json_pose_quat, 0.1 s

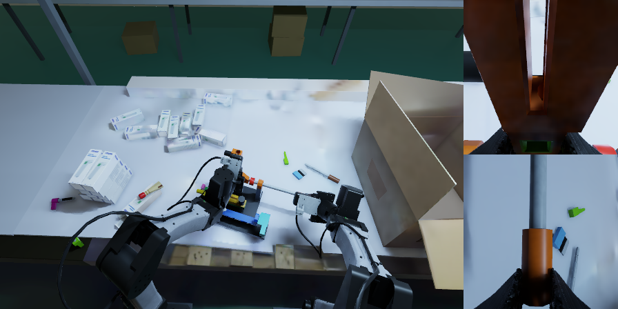R 362 -254 117, 73 30 -61, 68 -20 71, 20. L 444 2 173, 91 -28 -32, -29 -96 0, 28. Camera -53 -8 872, 62 3 -78, 4 -100 -1
{"right": {"position": [0.362, -0.254, 0.117], "rotation": [0.153, 0.657, 0.612, 0.412], "gripper": 0.020}, "left": {"position": [0.444, 0.002, 0.173], "rotation": [0.086, 0.804, -0.120, 0.576], "gripper": 0.028}}

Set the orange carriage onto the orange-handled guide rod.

{"right": {"position": [0.364, -0.243, 0.117], "rotation": [0.152, 0.657, 0.610, 0.415], "gripper": 0.000}, "left": {"position": [0.444, 0.001, 0.174], "rotation": [0.086, 0.803, -0.120, 0.578], "gripper": 0.000}}
